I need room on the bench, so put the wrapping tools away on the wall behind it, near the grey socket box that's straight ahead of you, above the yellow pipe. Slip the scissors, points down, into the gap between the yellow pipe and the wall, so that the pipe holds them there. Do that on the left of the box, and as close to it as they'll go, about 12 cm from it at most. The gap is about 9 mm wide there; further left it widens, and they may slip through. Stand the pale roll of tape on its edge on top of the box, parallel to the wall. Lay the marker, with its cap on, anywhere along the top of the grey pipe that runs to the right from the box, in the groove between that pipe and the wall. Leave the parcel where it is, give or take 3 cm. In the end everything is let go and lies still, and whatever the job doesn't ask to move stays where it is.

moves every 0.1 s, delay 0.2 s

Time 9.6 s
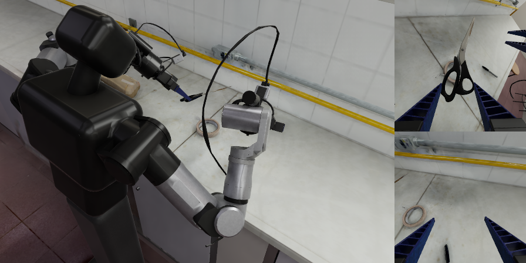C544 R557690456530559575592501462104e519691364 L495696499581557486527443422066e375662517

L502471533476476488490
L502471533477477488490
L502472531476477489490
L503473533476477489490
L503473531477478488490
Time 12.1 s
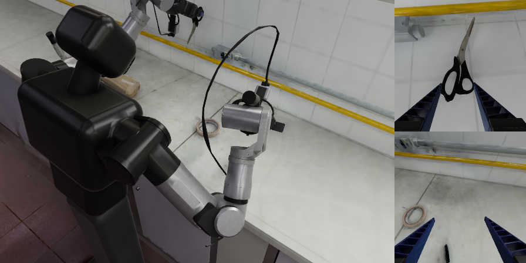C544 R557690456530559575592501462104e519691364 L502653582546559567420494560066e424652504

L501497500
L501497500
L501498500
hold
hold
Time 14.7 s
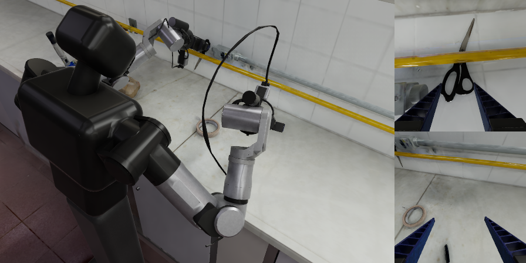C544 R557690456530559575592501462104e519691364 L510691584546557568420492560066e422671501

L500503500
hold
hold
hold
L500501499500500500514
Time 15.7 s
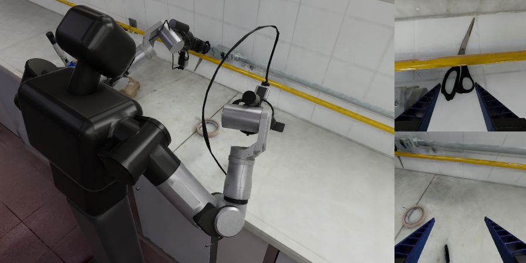C544 R557690456530559575592501462104e519691364 L510691584546557568420492560072e422672501

hold
L493495493
L487488487
L477484489
L470485491
L460487495
L456487496
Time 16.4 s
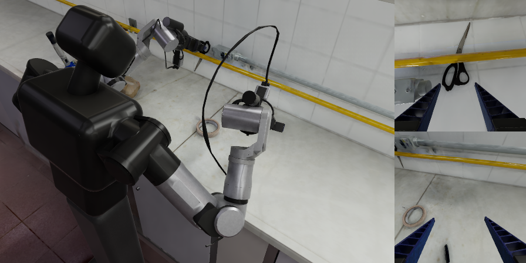C544 R557690456530559575592501462104e519691364 L501687578545558568421492560072e415677502

L455487498
L457488498e467509508
L465490499e473506506
L472492499
L486495499
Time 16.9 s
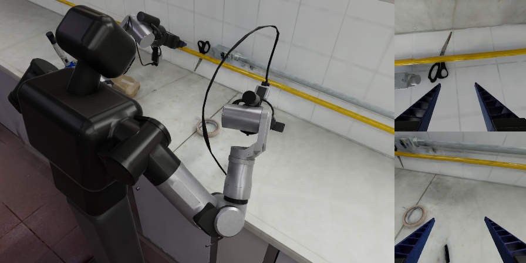C544 R557690456530559575592501462104e519691364 L479682576546558568421492560072e401684505

L495497501
hold
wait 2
R494508493494498503500
R489515486488495506500
R484523479482492509500e518468487
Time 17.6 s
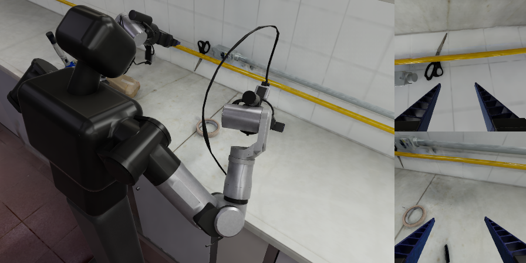C544 R556692455528562573593502463104e521688363 L476680576546557568421492560072e397685506

R480529473477491512500e521461485
R478536467474491513476
R475538466474490513476
R477534470478491512460e512473498
R480529474481492510470e510473497
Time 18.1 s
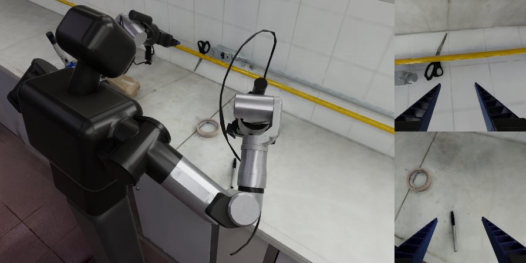C544 R544707440501590544597510477081e528675360 L476680576546557568421492560072e397685506

R486524477485494507466
R487519483488495506480
R493510491494498503491e504490501
R498502498e502490497
hold
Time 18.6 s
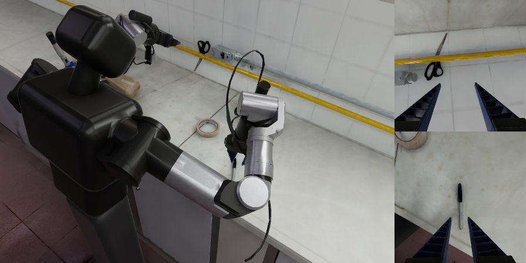C544 R536718430486597521597518484035e532668361 L476680576546557568420492560072e397685506

hold
hold
R498513501
R496524502
R495525501e499497495
R497521502e501490495
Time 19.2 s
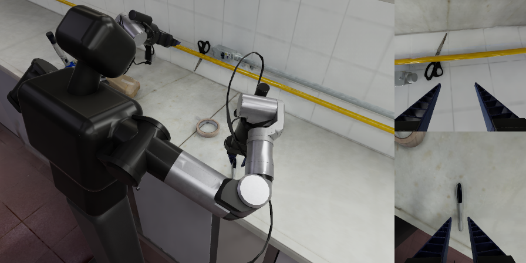C544 R536723431486597521597517483035e532667360 L476680576546557568420492560072e397685506

R499518500
R499516500
R499510500499500500476
R500506500499501500476e502494499
R500503500500501500477e502492498
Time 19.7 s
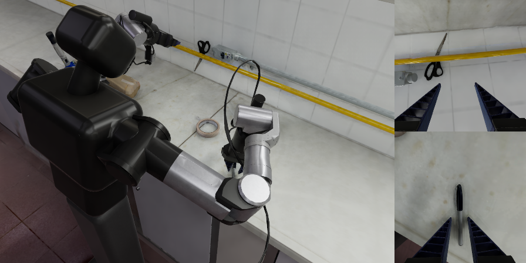C544 R535731431486597520597517484023e531667359 L476680576546557568420492560072e397685506

R501501499500500500488
R500500500500500500491
R500500500500500500491
R500500500500500500491
R500500500
R501500500
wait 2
R501486499500499499491
R501471499501498498491
R504458508503496494491
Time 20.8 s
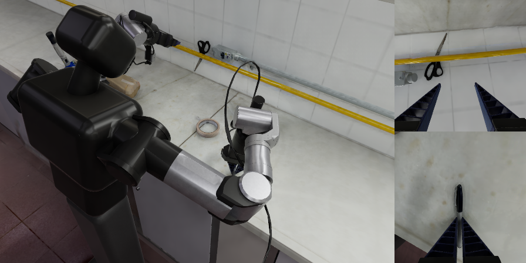C544 R535730431486597519597518484010e532664359 L476680576546557568420492560072e397685506

R506454514503494492491
R511457530505490488491e510475519
R516463544507488484491e511479528
R517468550507486482491
R515470553507486483491
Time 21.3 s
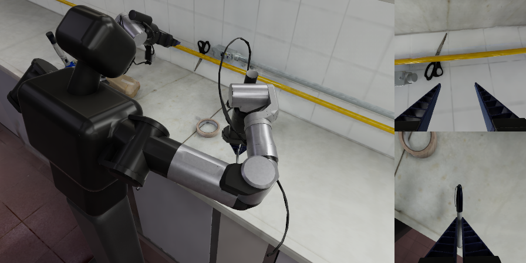C544 R540709442501597526600500498010e536655366 L476680576546557568420492560072e397685506

R515472554508486483491
R516472554507486483491e503490532
R516474554507486483491e501489531
R518474554507486482491
R516478554507486483491
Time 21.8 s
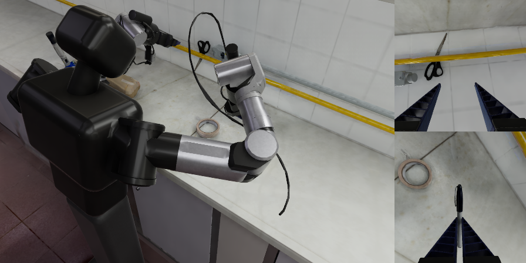C544 R549695470523588541592466522010e538652384 L476680576546557568420492560072e397685506

R516478556508486483491
R516480555507486482491
R516481555507486482491
R517483556507486483491
R518484556507486482491
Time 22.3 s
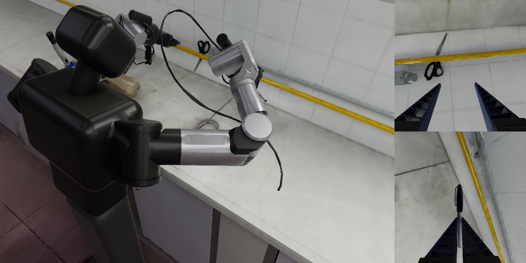C544 R558683500536571561566435537010e537652398 L476680576546557568420492560072e397685506

R516486551507487484491
R515488546506488486491
R513490535505492489491
R509492527504494491491
R504496514502497495491
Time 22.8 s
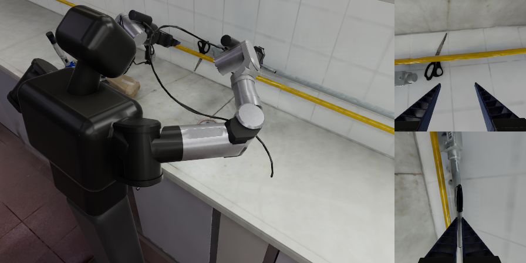C544 R566676525538552577535415540010e534654407 L476680576546557568420492560072e397685506

R502499503
hold
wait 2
R506504508
R511509515
R512512514
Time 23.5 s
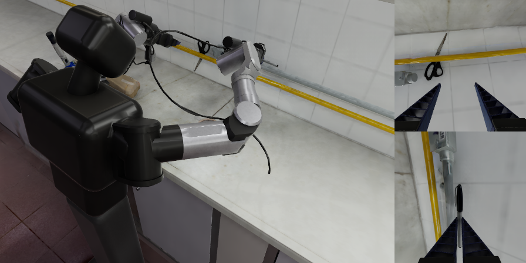C544 R568675530538548579530413539010e532655411 L476680576546557568420492560072e397685506

R511511512
R508508508
R504507504e499494504
R502504502e500493501
hold
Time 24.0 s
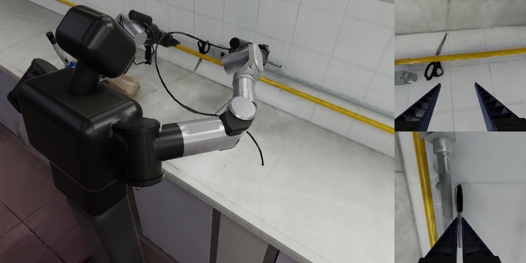C544 R572681535538549579531413539010e529655416 L476680576546557568420492560072e397685506

hold
hold
R500499500500500500514
R500499500500500500509
R500499500500500500505
hold
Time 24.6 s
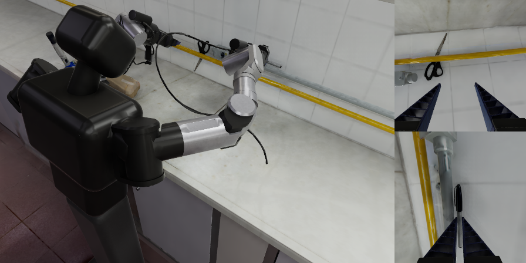C544 R573681536538549579530413539019e529654417 L476680576546557568420492560072e397685506

hold
hold
R496496493
R492491486
R484486480500499500517
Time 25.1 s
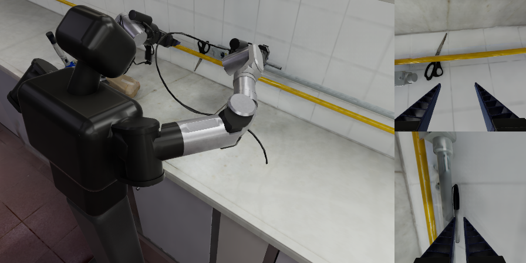C544 R572680534538549578531413539018e530653415 L476680576546557568420492560072e397685506

R478483477500499500517
R478484479500499500519
R480486482500499500511
R489492490500499500506
R495497498
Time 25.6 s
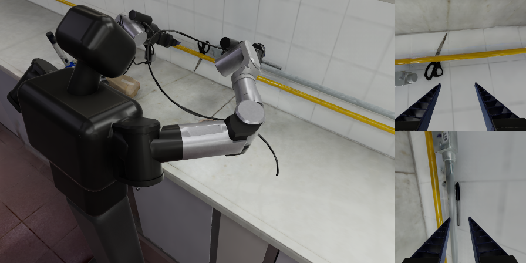C544 R564673523538549578531414539043e534651406 L476680576546557568420492560072e397685506

hold
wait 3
R493508495496501504500
R486516491492503508500
R478522487489504511500
R473529484486504514500
